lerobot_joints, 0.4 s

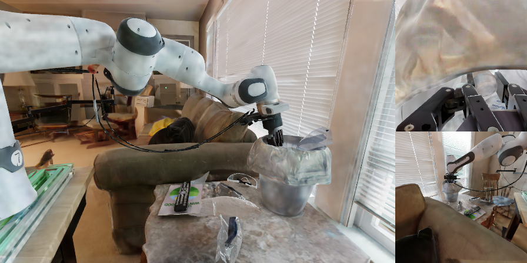R joints -149 -80 134 -44 35 124 58, 834 125 210, 23 -19 -95, 78 62 6, 31. Camera 326 -478 483, 26 93 -25, 96 -27 2
{"j1.pos": -149.4, "j2.pos": -80.4, "j3.pos": 134.0, "j4.pos": -43.8, "j5.pos": 35.4, "j6.pos": 124.0, "j7.pos": 57.7, "grip.pos": 35}

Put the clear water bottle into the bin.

{"j1.pos": -150.1, "j2.pos": -81.1, "j3.pos": 134.0, "j4.pos": -42.1, "j5.pos": 35.4, "j6.pos": 123.4, "j7.pos": 57.9, "grip.pos": 0}
